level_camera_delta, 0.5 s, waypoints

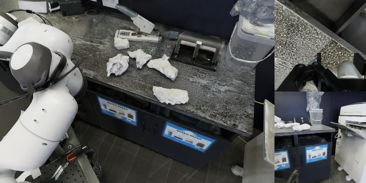R -580 644 732, 7 91 40, -97 16 -19, 61. Camera 749, 0 81 58, 100 -1 0

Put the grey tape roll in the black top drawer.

R461474602510531514499
